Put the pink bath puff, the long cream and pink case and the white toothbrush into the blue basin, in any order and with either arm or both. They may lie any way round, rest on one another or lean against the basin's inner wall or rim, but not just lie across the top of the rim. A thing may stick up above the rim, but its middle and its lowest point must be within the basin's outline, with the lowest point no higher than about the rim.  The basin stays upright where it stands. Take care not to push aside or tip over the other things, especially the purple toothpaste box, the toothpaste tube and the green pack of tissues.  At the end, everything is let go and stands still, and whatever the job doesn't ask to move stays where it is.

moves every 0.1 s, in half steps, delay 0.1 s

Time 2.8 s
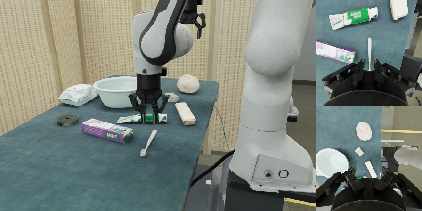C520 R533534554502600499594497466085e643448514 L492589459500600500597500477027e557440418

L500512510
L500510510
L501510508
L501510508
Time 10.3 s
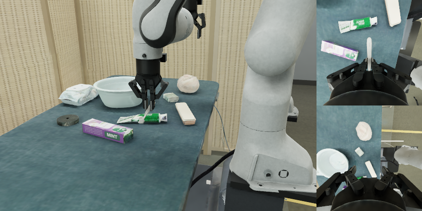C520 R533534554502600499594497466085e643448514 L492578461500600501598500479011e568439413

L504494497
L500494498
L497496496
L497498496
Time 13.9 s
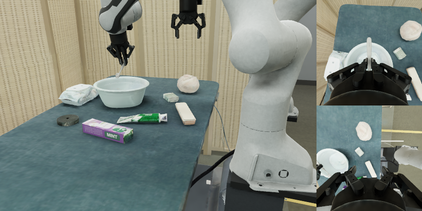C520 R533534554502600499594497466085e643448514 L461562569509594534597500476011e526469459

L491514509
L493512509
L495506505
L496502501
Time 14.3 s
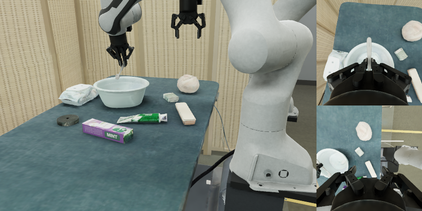C520 R533534554502600499594497466085e643448514 L460564571508594533598499478011e525470460

L497498496
L497496494
L499496494
L501498496
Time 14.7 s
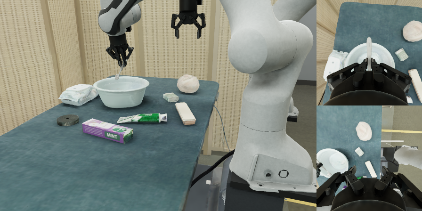C520 R533534554502600499594497466085e643448514 L460564571508594533598499479011e525471461

L501498496
L503498495
L504498497
L504498497
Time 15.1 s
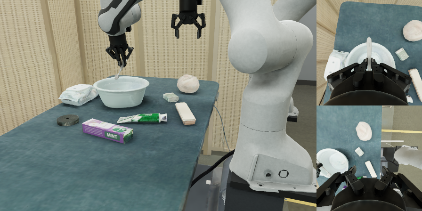C520 R533534554502600499594497466085e643448514 L459564571507594533598500478011e525471461

L504498497
L503522495
L503544495
L503574495
L502598498
L498590502
L497590507507502503490
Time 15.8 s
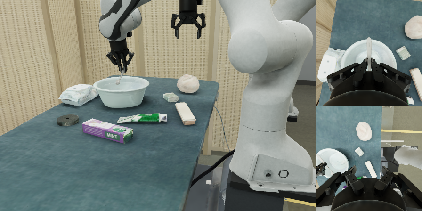C520 R533534554502600499594497466085e643448514 L460572569508595530598498479011e524473462

L497578509507502503490
L495566509509502503490
L495558509508502501490
L495550507508502501490
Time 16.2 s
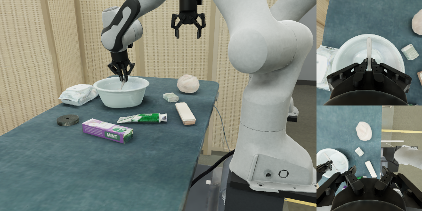C520 R533534554502600499594497466085e643448514 L460583569508595530598498479011e523477464

L495542507508502501490
L495532509508502501490
L496528511508502501490
L496526511508502501490
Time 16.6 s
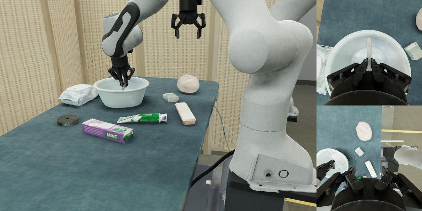C520 R533534554502600499594497466085e643448514 L460588569508595530598498479011e521480465

L496526511508502501490
L494526511508502501490
L494526511508502501490
L494524513508502501490
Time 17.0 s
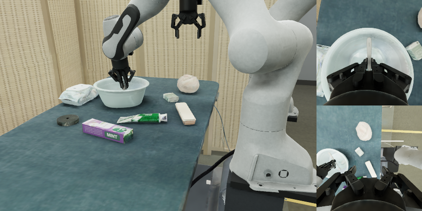C520 R533534554502600499594497466085e643448514 L461591569508595529598498479011e521481466

L494520513508502501519
L492514513510500500519
L492510513510500502518
L492508513510500500510
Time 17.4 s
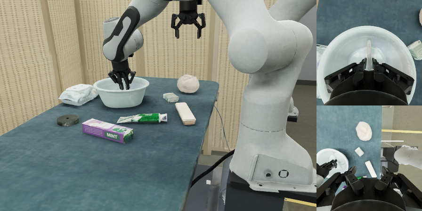C520 R533534554502600499594497466085e643448514 L461592568508595529598498479023e521482466

L494510513508502501500
L496510511508502501500
L495510509506502501500
L495508507
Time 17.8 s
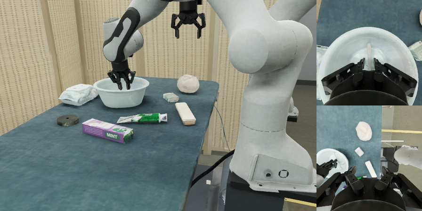C520 R533534554502600499594497466085e643448514 L460593569508595532598499478029e520482466

L497504505
L499500504
L499496504
L499496504
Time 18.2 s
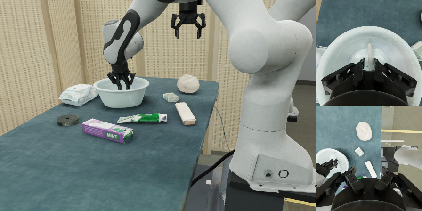C520 R533534554502600499594497466085e643448514 L460594570508594533598500478029e520483466

hold
hold
hold
hold
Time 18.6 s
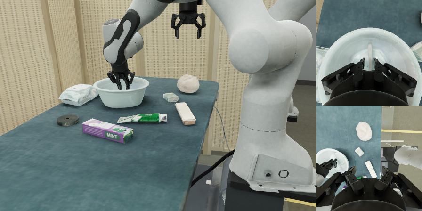C520 R533533554502600499594497466085e643448514 L460593570507594533598500478029e520483466

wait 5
R498522488496496501500 L502472498
R496544474492490501500 L502446498
R492570461486484502500 L501422492
R490590451483480505500 L499402482
R491590453483482505500 L500402472
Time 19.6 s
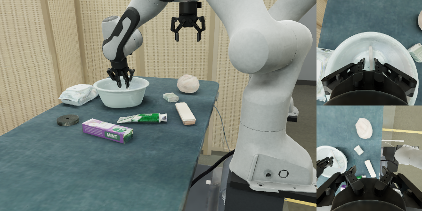C520 R533538551502600496595497470085e642447516 L459588572508594534597500477029e520481466

R493592453481482505495 L494410450500498498505
R490592451481480505495 L491424431500500498505
R490588451481480505500 L491438416
R490590451481480505500 L493448402501502496506
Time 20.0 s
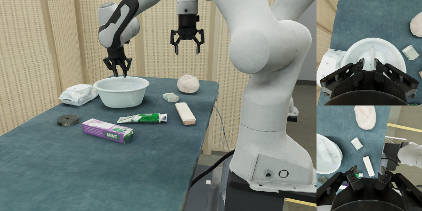C520 R532551544501599488598496478080e638445520 L456576569507593535597501477034e522475461

R490592451481480505500 L494452396503504495506
R491590453483480505500 L498456393503506495500
R491592453483480505500 L499456389503506495505
R491592453483480505500 L501454389504506497505
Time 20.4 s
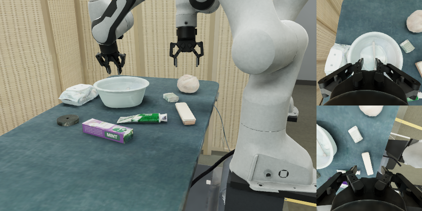C520 R531561538501598481599496487080e632443524 L451570559508592537597501476040e521469455

R489590455482480503500 L504456392504506497500
R491590457484482502495 L504456394504506497506
R490586461484482502495 L507460402504506497506
R491578467486484502500 L509464412504506497500
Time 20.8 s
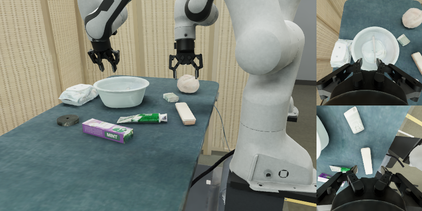C520 R529574530501596471600498497077e619440529 L446564545510591539596501474049e522463447

R492566475490486502500 L512470423504506497500
R492548485494490503500 L517478443
R488536488494492503500 L519484451
R486530490494494503500 L520486457
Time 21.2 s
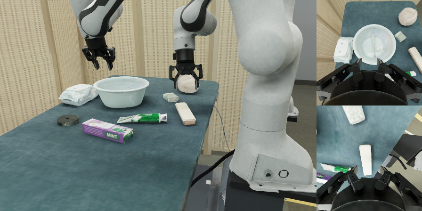C520 R530582526503594467600498503075e608439531 L444560537511591541596501472051e523459442

R486526490494494503500 L520488460
R489526492496494503500 L518486461
R489526494496494503500 L518486461502502498500
R489526494496494503500 L518486461
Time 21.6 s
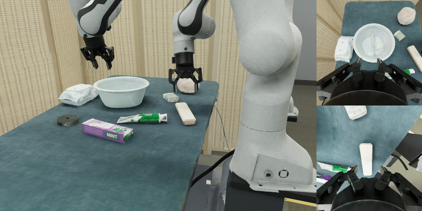C520 R529586524503593464600499505075e603440531 L443559534512590541596501471051e523458441

R489526494496494503500 L518488461
R489522496 L519490463
R490518500 L519492469
R490512502 L522492474
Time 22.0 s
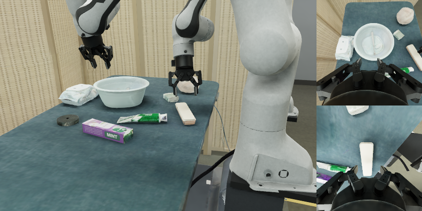C520 R529588522504593463600499508075e599440530 L442558531512590542596501471051e524457439

R490508503 L523494478
R490506503 L523496480
R492506501 L523496480
R494506501 L523496480
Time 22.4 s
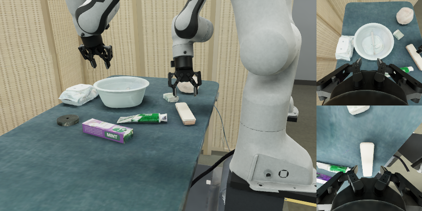C520 R528589522504593463600499508075e597440530 L442557531512590542596501470051e524457439

R496506501 L521496481
R498504500 L516496483
L509498491
L501500496
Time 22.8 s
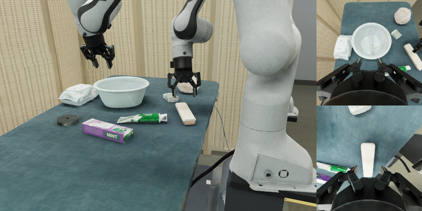C520 R528590523503593463600500509075e596440530 L445557528513590542595500470051e526455437

hold
L495504505
L495504505
L495504505
L495504505
L495504505
L495504505
L495504505
L495502505
L495502505
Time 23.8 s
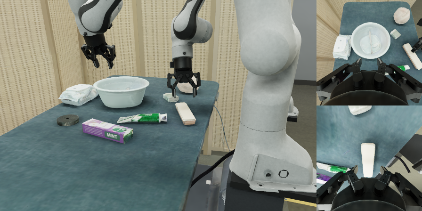C520 R528590523503593463600500509075e596441530 L446557527513590541595500470051e526454437

L493500505
L493498505
L495498505
L497498505
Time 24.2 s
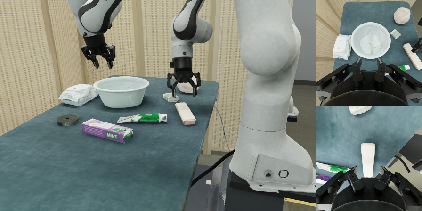C520 R528590523503593463600500509075e596441530 L445557528513590542595500470051e526455437

hold
hold
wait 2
R500510490
R499524478
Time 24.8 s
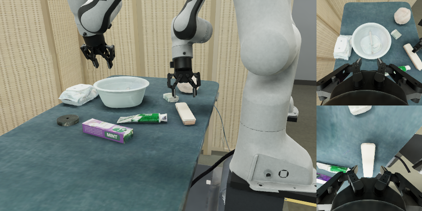C520 R527590523503593463600500509075e595441530 L445557528513590542595500470051e526455437

R497540468
R499554466
R502556471504496497500
R501556480505496495500
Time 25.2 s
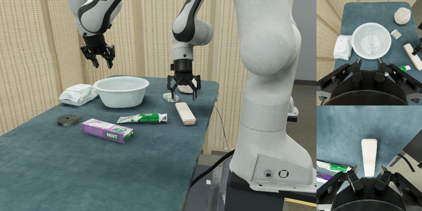C520 R527592518501592461600502507075e593441529 L445557528513590542595500470051e526455437

R496550484503496495500
R492544489
R490540489
R493534493
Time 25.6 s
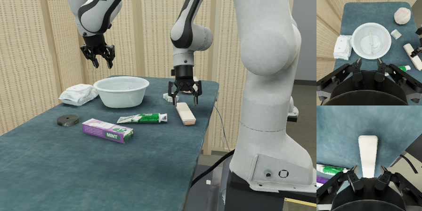C520 R528597516502592462600501508075e587442526 L445557528513590542595500470051e526455437

R493532493
R495532493
R495534493
R495532493
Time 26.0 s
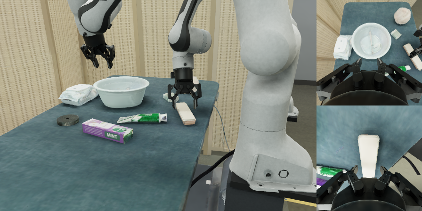C520 R528600515502592462600501508075e583444525 L445557528513590542595500470051e526455437

R495528495
R495522497
R495518497
R495516497
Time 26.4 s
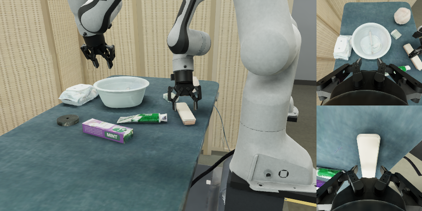C520 R528602514503592462600500508075e580445524 L445557528513590542595500470051e526455437

R495514497
R496514499
R498510500
R498506500
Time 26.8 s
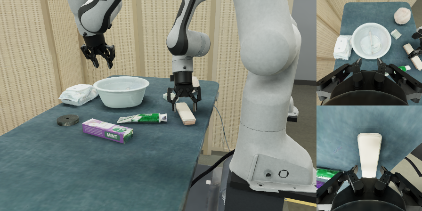C520 R527603514503593462600500509075e579445524 L445557528513590542595500470051e526455437

hold
hold
hold
hold
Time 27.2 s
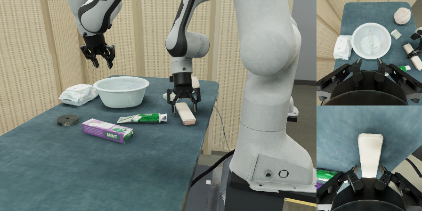C520 R527604514504593463600499509075e577446524 L445557528513590542595500470051e526455437

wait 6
R500496502500500502460
R500496502500500502460
R502498500500500502460
R504498499500500500460
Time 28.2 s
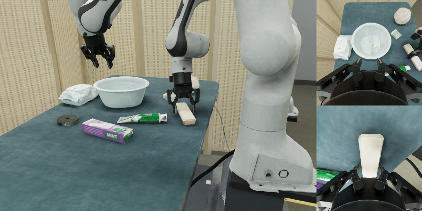C520 R526604514503593463600500509058e577446524 L445557528513590542596500470051e526455437

R504498499500500500460
R506500501500500500460
R506500501500500500460
R504500501500500500460
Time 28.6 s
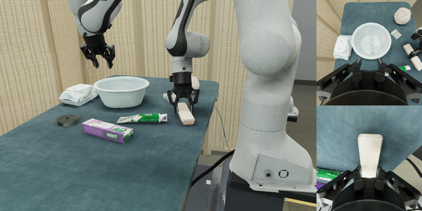C520 R526604514503593463600500509048e578446524 L445557528513590542596500470051e526455437

hold
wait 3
R499478506
R498456510
R498420516
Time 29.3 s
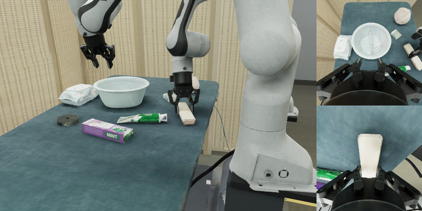C520 R527603514503593463600501510048e580445524 L445557528513590542596500470051e526455437

R501392518
R504372514
R509362509495504497490
R515372506495504497490
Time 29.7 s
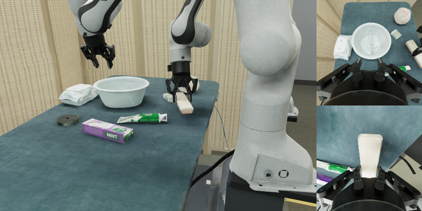C520 R525591517503593465599502511048e593441528 L445557528513590542596500470051e526455437

R517388505497504494490
R519426503497504494490
R520460501499504494490
R520486499499504492490
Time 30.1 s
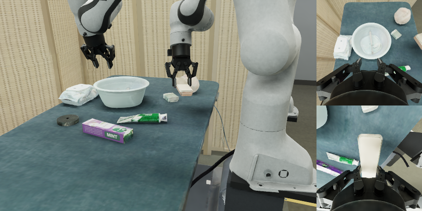C520 R524576518501593463599503511048e610439530 L445557528513590542596500470051e526455437

R518498499500502490490
R516502500500502490490
R512500500500502490490
R508498499499502492490
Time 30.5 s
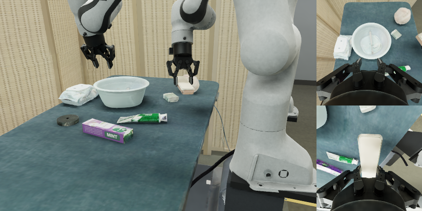C520 R526575518501593463599503510048e614440530 L445557528513590542596500470051e526455437

R502496500
R498496500
R494496501
R494496499
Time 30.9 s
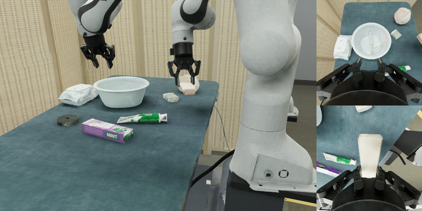C520 R527575519504593463600500509048e614440531 L445557528513590542596500470051e526455437

R493496497
R495498497
hold
hold
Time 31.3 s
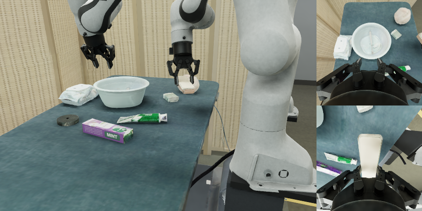C520 R526574519503593462600500509048e614440531 L445557528513590542596500470051e526455437

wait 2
R480498513504508497490
R458494529508518497490
R434490545511528494490
R418492557513534494490
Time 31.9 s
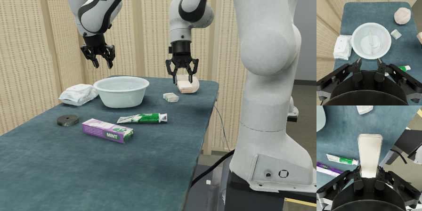C520 R524573519503593464600499505048e613439531 L445557528513590542596500470051e526455437

R418496561515534494490
R417500563515534494490
R415502564515534492490
R416502559515534494490
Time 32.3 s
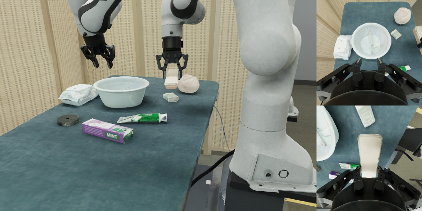C520 R513570527499595469599497487048e607439530 L445557528513590542596500470051e526455437

R412502560515534494490
R410500560515534494490
R413502556515534494490
R412502558515534492490
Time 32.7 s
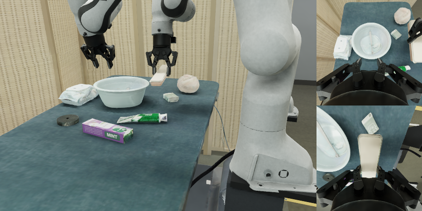C520 R504568534498597475596495472048e601440530 L445557528513590542596500470051e526455437

R412502556515534492490
R415502554513532492490
R413502554513534492490
R412502556513534492490
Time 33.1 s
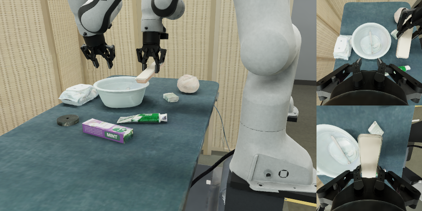C520 R492566542497599484589496456048e592441531 L445557528513590542596500470051e526455437

R415502554511534490490
R413504556511534490490
R412504556513534490490
R413506556513532492490
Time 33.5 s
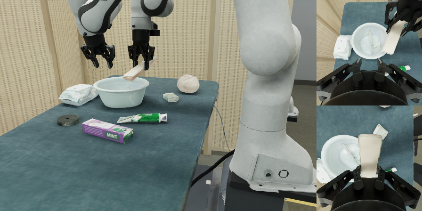C520 R481564550497599490580496440048e584444532 L445557528513590542596500470051e526455437

R412510556513534492490
R410514558513534492490
R419516551511530492490
R428542543509526493490
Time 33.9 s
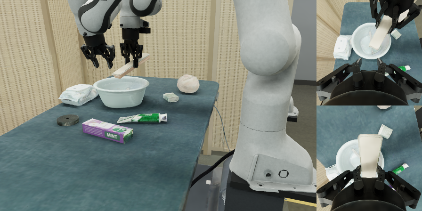C520 R470562558499600498568499427048e575447533 L445557528513590542596500470051e526455437

R436566534507522493490
R453592521505514493490
R468606513503508495490
R477602506
